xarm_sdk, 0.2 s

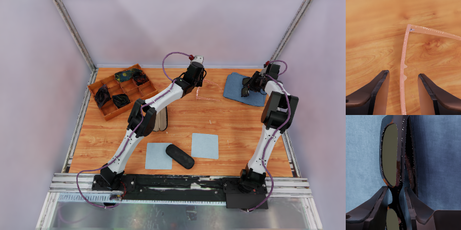R 568 -404 46, 72 16 -68, -24 -86 -46, 17. L 546 -101 130, 83 -31 -47, -29 -95 13, 30. Camera -166 12 957, 50 2 -87, 2 -100 -1
right.set_servo_cartesian([567.7, -403.8, 46.0, -146.1, -35.2, -36.6])
right.set_gripper_position(160)
left.set_servo_cartesian([545.9, -100.8, 129.9, 164.7, -60.9, -3.4])
left.set_gripper_position(287)

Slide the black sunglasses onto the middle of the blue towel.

right.set_servo_cartesian([566.8, -401.4, 64.0, -144.5, -34.8, -36.4])
right.set_gripper_position(166)
left.set_servo_cartesian([556.8, -110.9, 69.6, 162.3, -55.9, -2.3])
left.set_gripper_position(266)
